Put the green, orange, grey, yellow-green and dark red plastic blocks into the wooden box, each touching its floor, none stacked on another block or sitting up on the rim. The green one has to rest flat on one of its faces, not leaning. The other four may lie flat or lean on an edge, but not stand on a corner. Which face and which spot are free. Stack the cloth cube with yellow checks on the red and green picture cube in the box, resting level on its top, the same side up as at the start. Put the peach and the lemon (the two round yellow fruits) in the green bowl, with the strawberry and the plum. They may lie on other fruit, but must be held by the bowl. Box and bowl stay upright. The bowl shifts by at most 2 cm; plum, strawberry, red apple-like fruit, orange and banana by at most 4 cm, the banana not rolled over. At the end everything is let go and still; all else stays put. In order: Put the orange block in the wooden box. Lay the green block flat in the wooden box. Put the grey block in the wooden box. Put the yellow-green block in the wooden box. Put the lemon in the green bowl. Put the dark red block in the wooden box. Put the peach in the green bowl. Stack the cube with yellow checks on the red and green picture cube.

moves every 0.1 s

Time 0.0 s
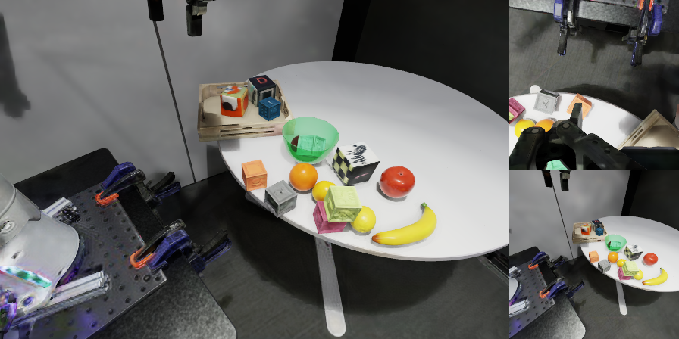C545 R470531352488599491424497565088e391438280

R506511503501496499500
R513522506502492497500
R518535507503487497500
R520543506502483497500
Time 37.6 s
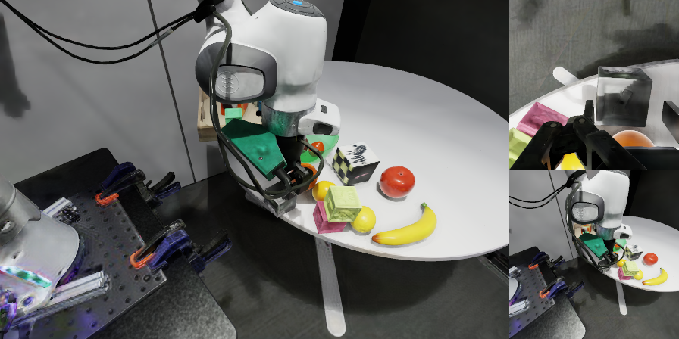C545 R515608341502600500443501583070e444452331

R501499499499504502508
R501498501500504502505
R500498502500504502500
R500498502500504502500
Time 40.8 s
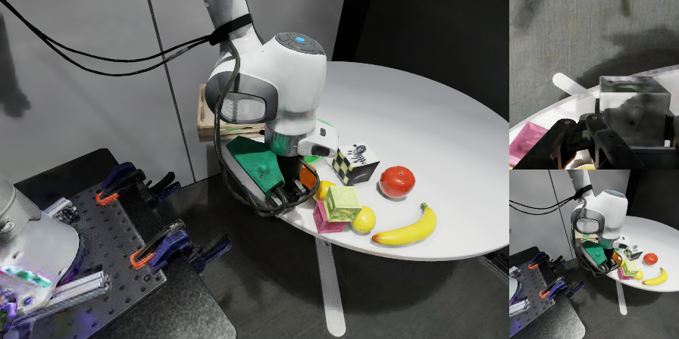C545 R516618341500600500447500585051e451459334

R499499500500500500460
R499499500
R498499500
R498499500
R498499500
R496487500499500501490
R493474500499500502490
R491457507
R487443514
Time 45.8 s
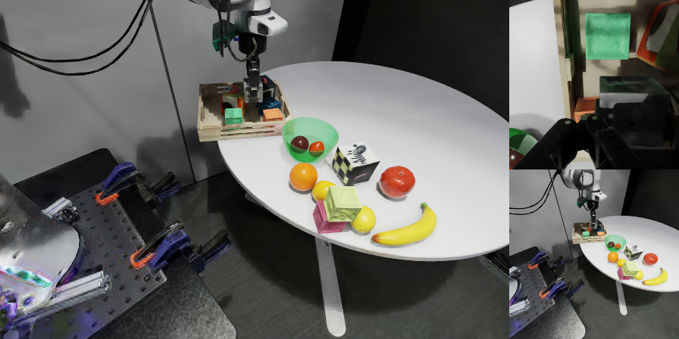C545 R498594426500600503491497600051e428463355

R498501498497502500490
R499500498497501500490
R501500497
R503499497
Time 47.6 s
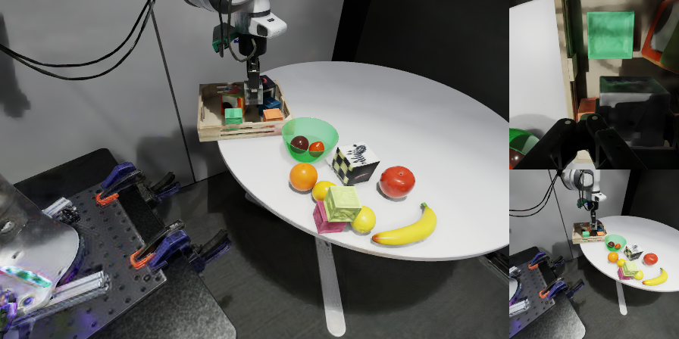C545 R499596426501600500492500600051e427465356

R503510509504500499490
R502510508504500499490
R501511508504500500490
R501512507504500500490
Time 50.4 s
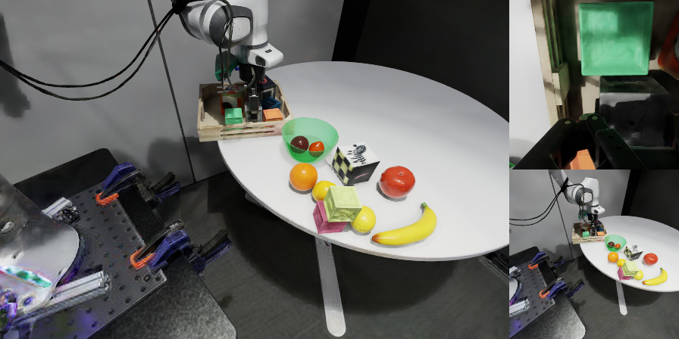C545 R499614426502600498492502600051e430475363

R498511501502499502490
R497510501502499503490
R498508502502499503490
R498505503503499502490
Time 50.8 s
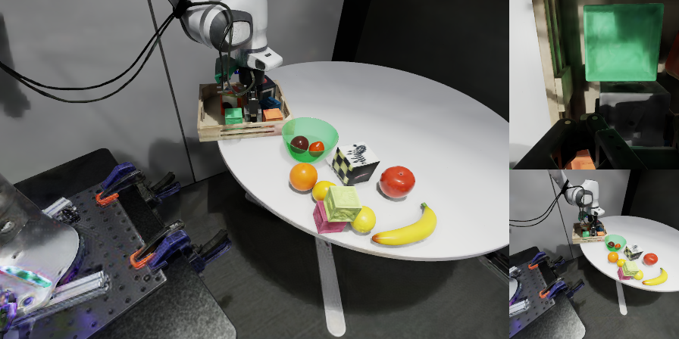C545 R498616425502600497492503600051e431476363

R499503504503499502490
R499502504503499502490
R499502504503499502514
R499502504503499502513
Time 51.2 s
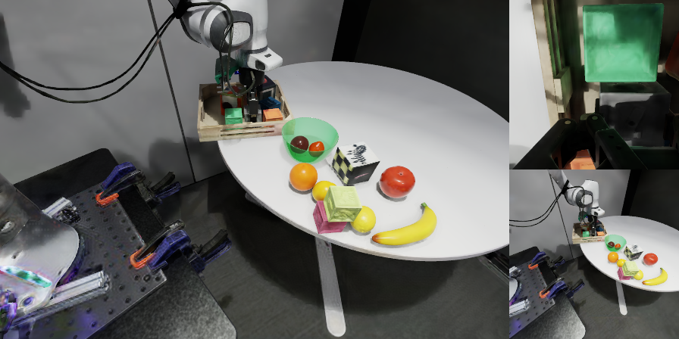C545 R498616425501600498492503600054e431477363

R499502503503499502513
R500501503502499501506
hold
hold
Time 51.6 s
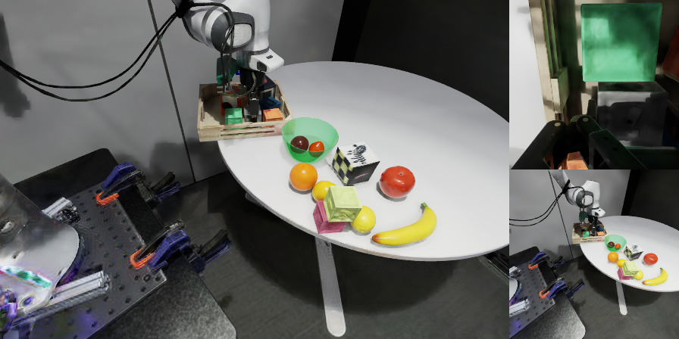C545 R498617426500600499491501600064e432477363

hold
hold
hold
hold
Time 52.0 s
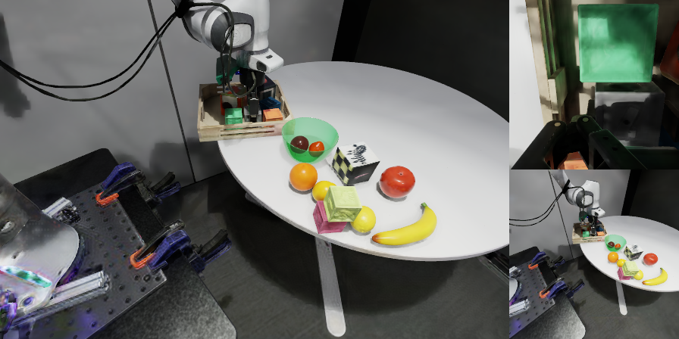C545 R498617426500600500491500600064e432476363

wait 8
R498487495499500501500
R496474491498500502500
R499457484
R501442477498500502500
R504444465498500502500
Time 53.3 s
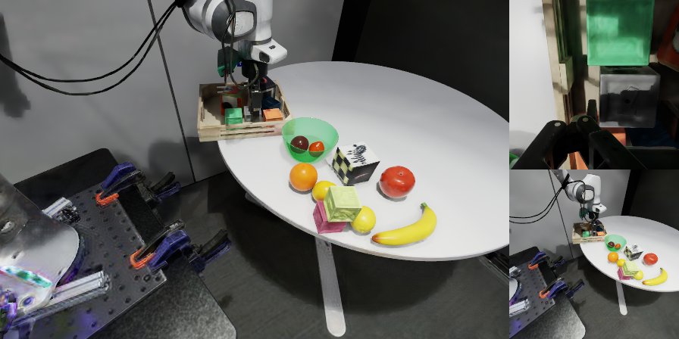C545 R501608425500600500492500600064e431472360

R506452456498500502500
R507462450498500503500
R502476460497500503500
R507483462499500501500
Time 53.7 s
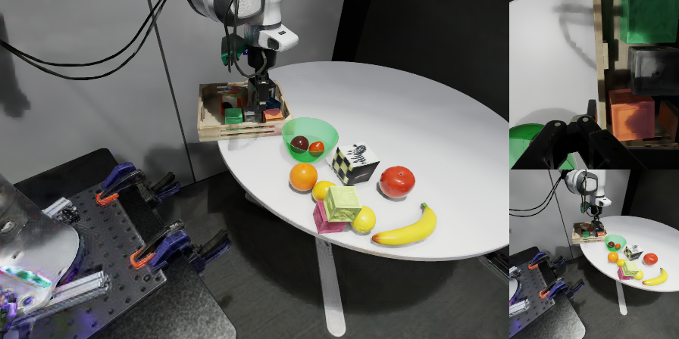C545 R505598414500600500493500600064e431463353

R514486462500499500500
R521487459502499498500
R517488468
R515488465
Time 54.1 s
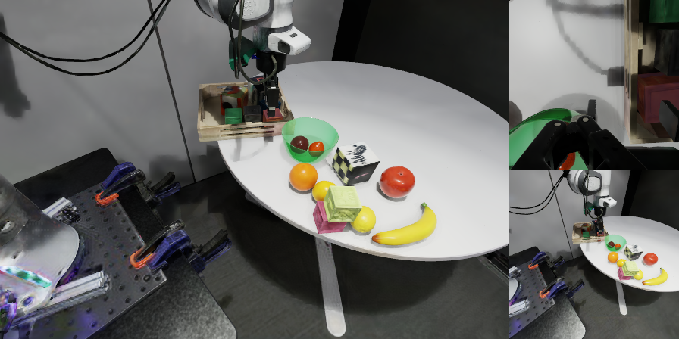C545 R511597405502600501494499600064e433460350

R512489463
R514490457500500500500
R511491463
R512490461
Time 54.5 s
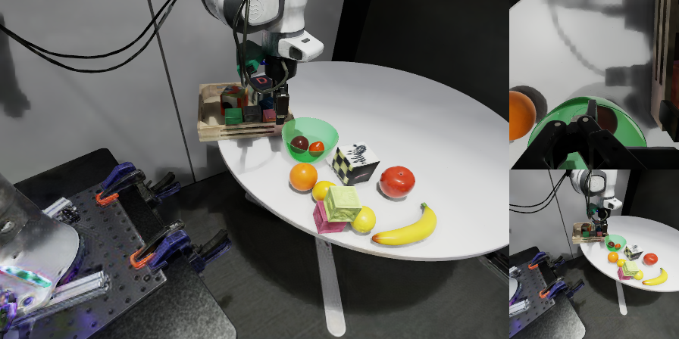C545 R516596394502600501495499600064e435458346

R512490460
R514490456
R511490463
R512490462500500501500
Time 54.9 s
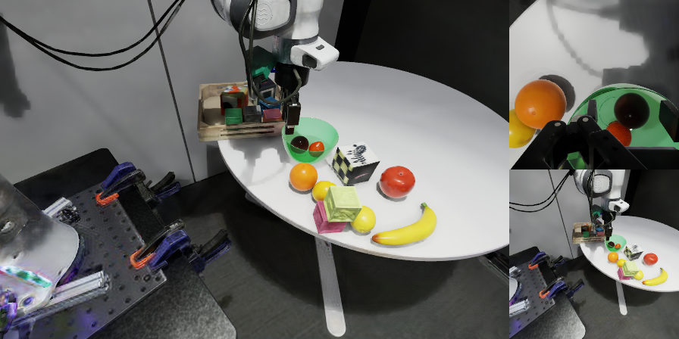C545 R522596383502600501495499600064e438456342

R512490461
R514490457
R511491464
R512491463
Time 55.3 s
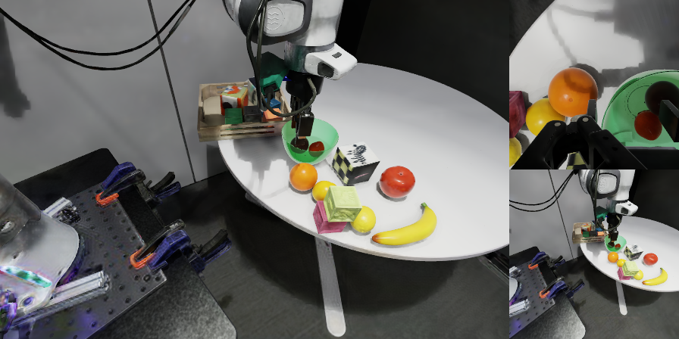C545 R527595371502600501496499600064e441455339

R513491462500500500500
R515491458
R512491465
R511491463
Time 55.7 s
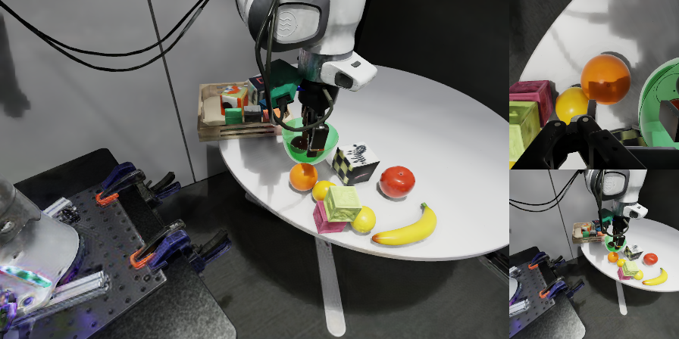C545 R532594360502600500497500600064e443455335

R511491461
R512491457500499501500
R510492464
R509492463500500502505
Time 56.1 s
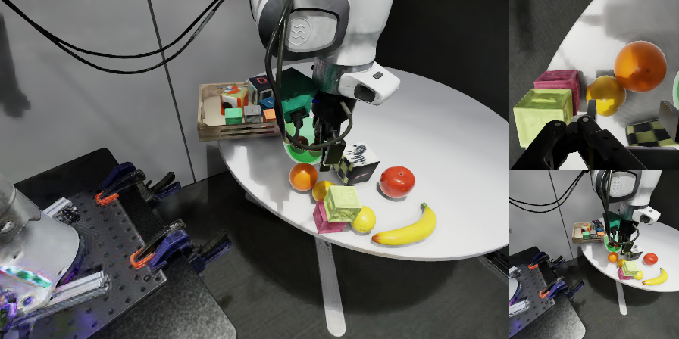C545 R537594349502600500498500600064e446454332

R508493462500500503505
R507493461500500503500
R505494465500499504500
R506495470500499503500
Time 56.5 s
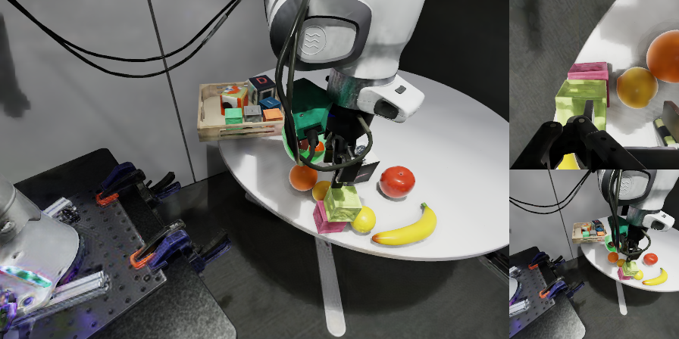C545 R540594337501600500499500600069e449454329

R506496477
R507496482
R506497486
R506498489
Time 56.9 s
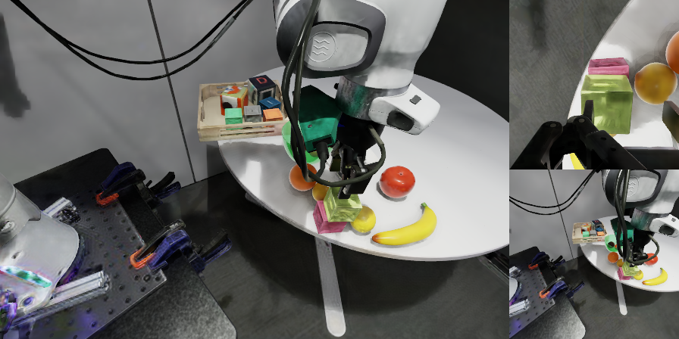C545 R542594331501600500499500600069e450454327

R506499491
R507499492
R507500492
R507500492
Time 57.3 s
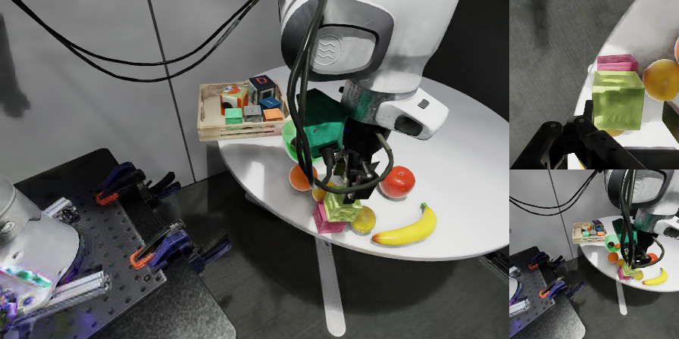C545 R543594329501600499498501600069e451454326

R506500494
R505500497501500502508
R503500499501500502508
R502499501501500502505
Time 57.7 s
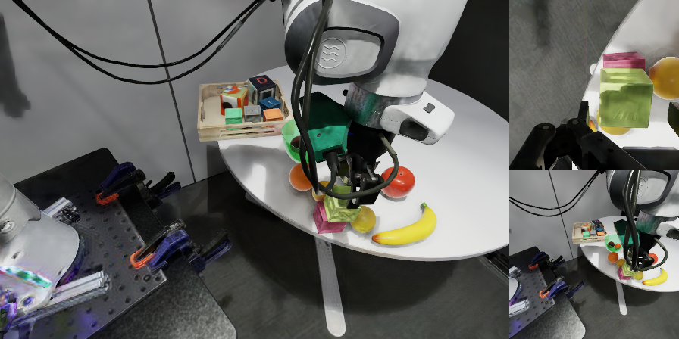C545 R544594327501600499499501600077e452455326

R502499502
R502499502
R502499501
hold
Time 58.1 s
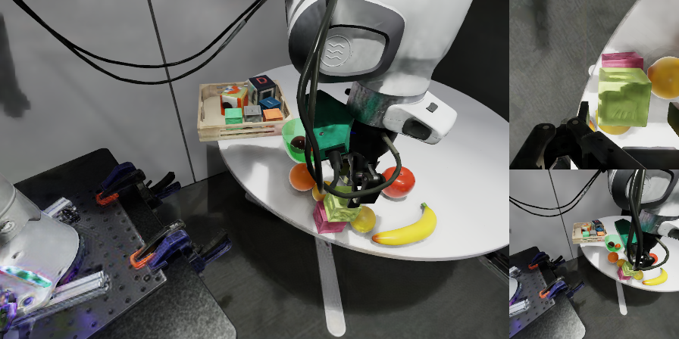C545 R544594327500600500499500600077e452455326

hold
hold
hold
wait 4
R504506500500500498500
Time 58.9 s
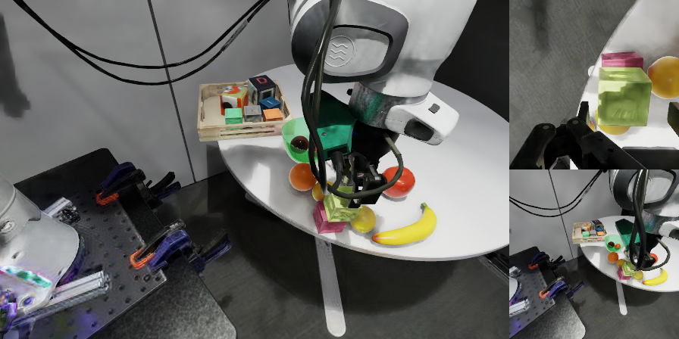C545 R545594328499600500498500600077e453456326

R507512501501500496500
R508519500500500496500
R507524499500500497500
R502527497499500499500
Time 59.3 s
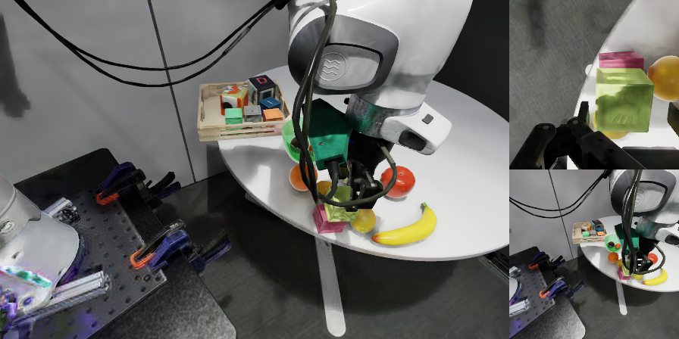C545 R545599328500600502499498600077e455458327

R498528496498500501500
R500520496
R502511498
R505504499
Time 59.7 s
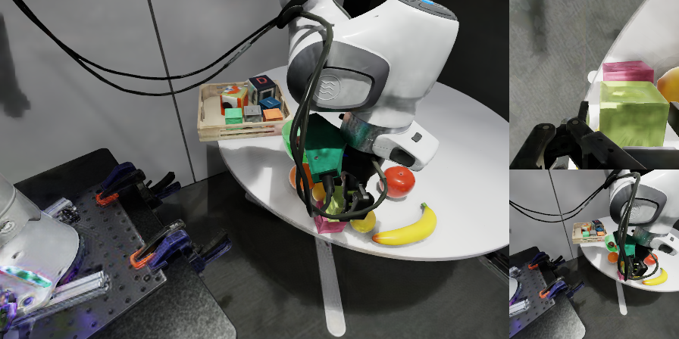C545 R543605327497600500499500600077e458461328

R505500500
R505499500
R504499499
R503500499500500498460
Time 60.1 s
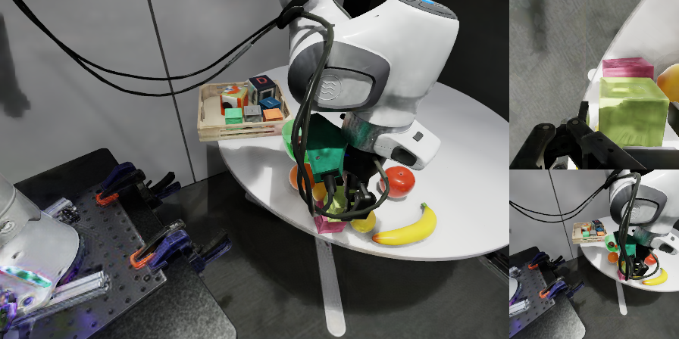C545 R544605327499600500499500600075e458461329

R501500499500500498460
R500500499500500499460
R498501499500500500460
R497501499500500500460
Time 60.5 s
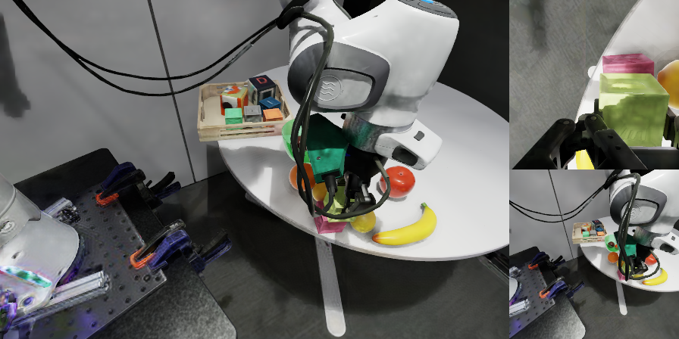C545 R545604327500600500499500600052e458461328

R497501499500500500460
R497501499500500500460
R497501499500500500460
R497501499
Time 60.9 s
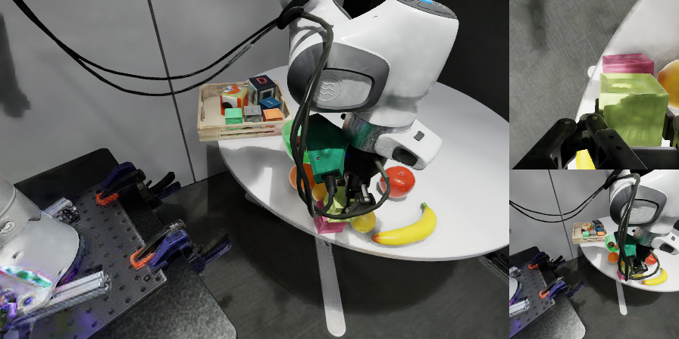C545 R545604327500600500499500600051e457461328

R497500499
R497500499
R497501499
R491489502500500502490
R485478505499500503490
R476473516499499503490
R469470526499499503490
R465470532
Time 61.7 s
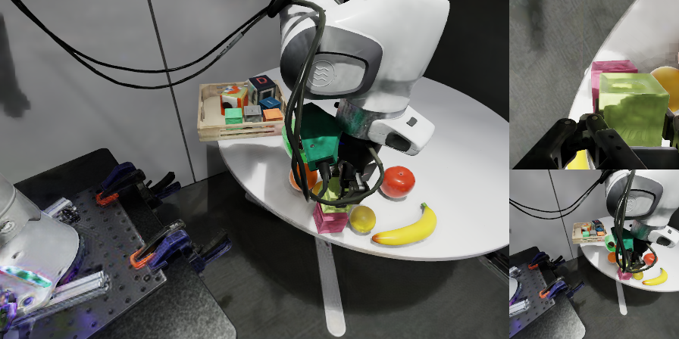C545 R541600332500600500496500600051e454458328

R465475536499501501490
R467479538500501499490
R469483538500501498490
R478487525
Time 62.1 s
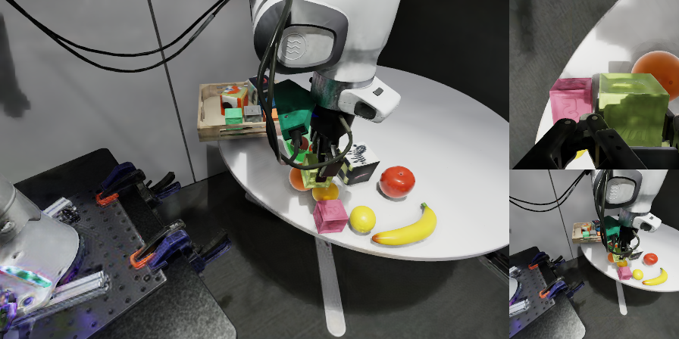C545 R533596345500600502495498600051e447453329

R477489524499501498490
R475491525
R470491530499500499490
R474491526
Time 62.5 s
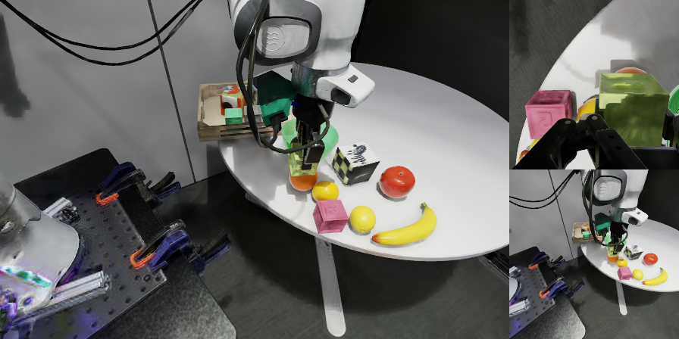C545 R526596353502600502494498600051e443451331

R473491528
R472491529
R469492533499501500490
R474492527
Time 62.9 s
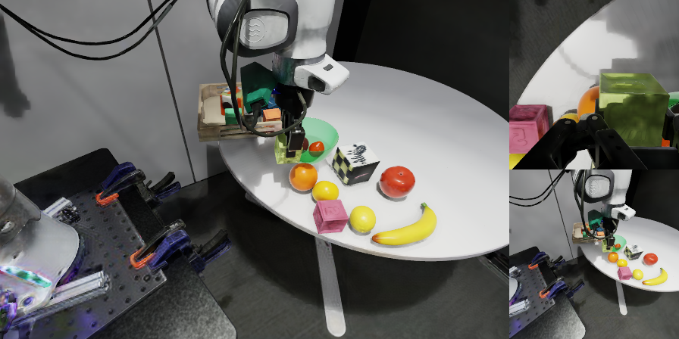C545 R519596363501600502492498600051e439450332

R473492528499500500490
R473492528
R470492532
R475492526499501500490
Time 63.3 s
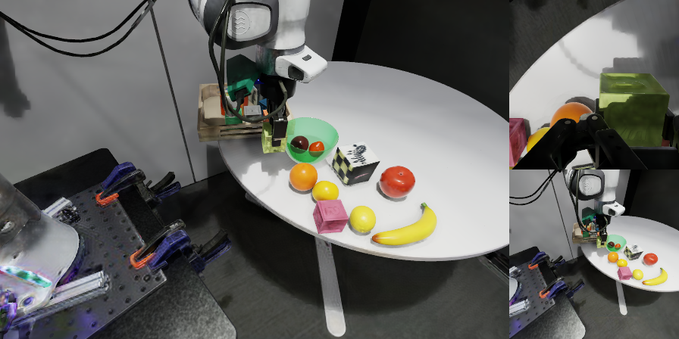C545 R511595372501600502491498600051e435449333

R473493527
R472493528499500500490
R469493531
R475493525
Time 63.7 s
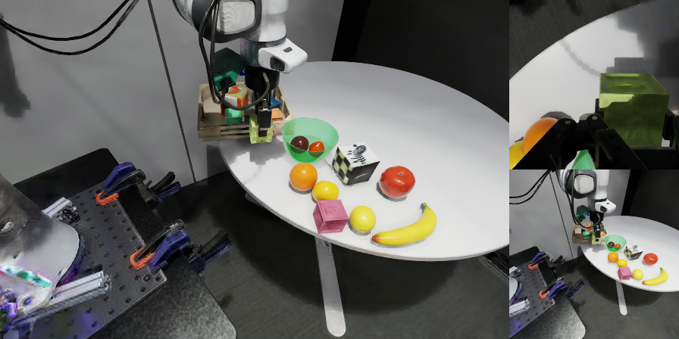C545 R503595382500600502489498599051e432449335

R473493525499501500490
R471494525498501500490
R468494529498500501490
R473494523
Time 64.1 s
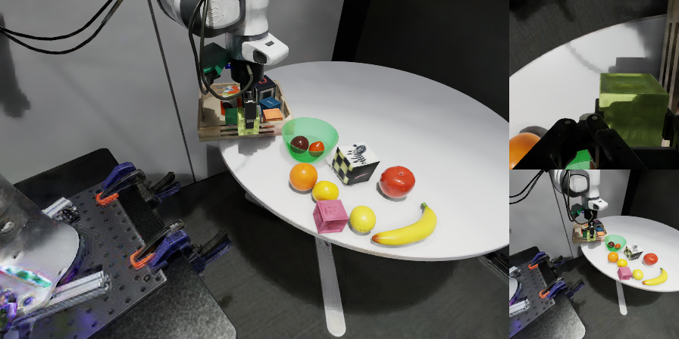C545 R494596390500600502487498599051e429449337

R473494524497501501490
R473493526497501501490
R470493530496501501490
R476494524496501501490
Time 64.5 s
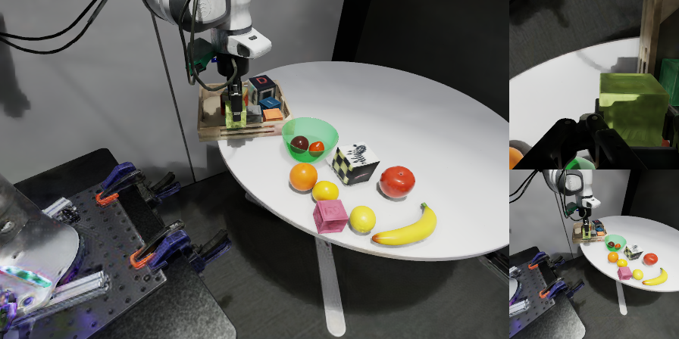C545 R486596398499600501486499599051e426449339

R476494526496501501490
R477496528497501501490
R475496533497500500490
R480498527496501500490
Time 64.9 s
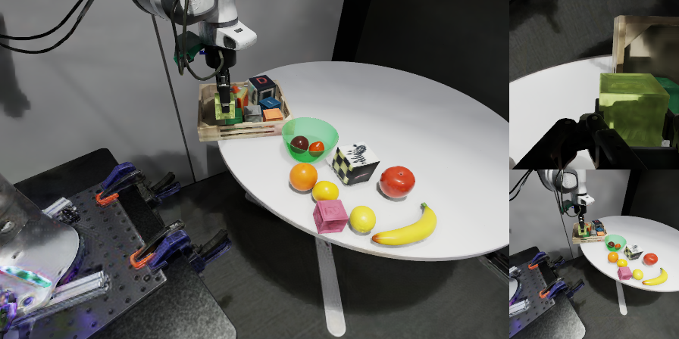C545 R478594407499600502485498599051e424450340

R479500528496501500490
R480503529496501500490
R480503529496501500490
R482503526496501500490
